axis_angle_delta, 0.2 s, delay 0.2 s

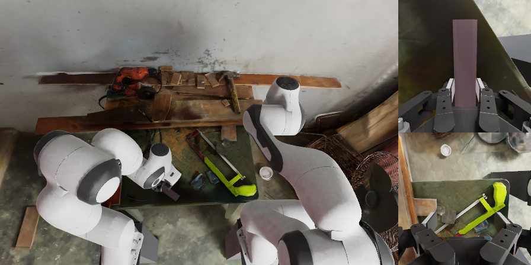R 338 -309 311, 2 1 -100, -100 4 -2, 85. L 227 132 25, -11 8 -99, -80 59 14, 32. Camera -168 -15 1196, 51 -3 -86, -4 -100 2

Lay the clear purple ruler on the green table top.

left position: 0.0 0.1 0.1; rotation: -0.03 -1.00 -0.02 0.4; gripper: 5.4
